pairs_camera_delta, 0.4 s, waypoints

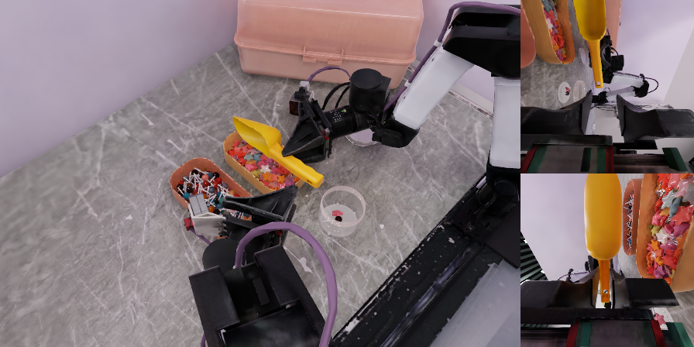R 51 -37 791, -95 30 -12, 9 60 80, 22. L 45 45 706, 35 -76 55, 0 -59 -81, 53. Camera 742, 0 -58 -81

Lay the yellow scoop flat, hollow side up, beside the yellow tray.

R: position x=-5 y=-14 z=-21 rotation rx=+1.3 ry=-5.2 rz=+1.7 grip=-22 | L: grip=+1
